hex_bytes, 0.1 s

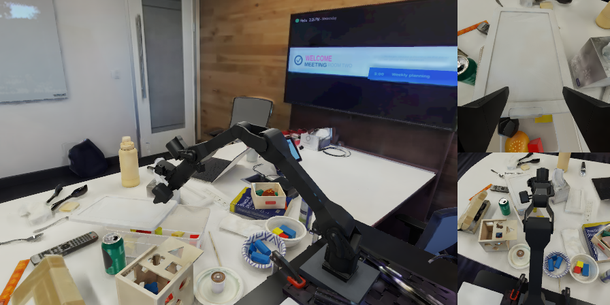R -223 473 839, -62 76 16, 26 1 97, 75. Camera 659, 1 34 94, 100 -3 0

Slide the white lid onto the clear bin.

83080E8B280A80D8171F0
